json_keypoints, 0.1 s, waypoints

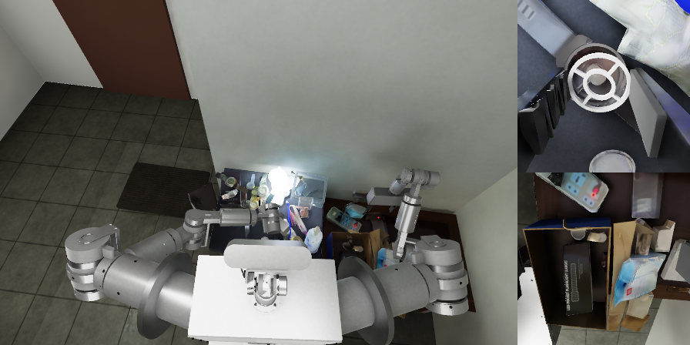R 414 -530 221, -2 -1 -100, -1 -100 1, 96. L 389 -61 33, 11 -12 -99, -71 -71 1, 38. Camera -172 11 1486, 52 2 -86, 3 -100 0
{"right": {"points": [415.5, -529.3, 340.6, 413.9, -472.1, 220.2, 413.2, -588.1, 221.0]}, "left": {"points": [376.3, -46.9, 151.2, 368.4, -81.8, 33.1, 409.7, -40.5, 32.5]}}

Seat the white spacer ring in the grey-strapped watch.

{"left": {"points": [378.8, -47.2, 149.9, 372.3, -80.5, 31.6, 411.5, -41.7, 31.4]}}
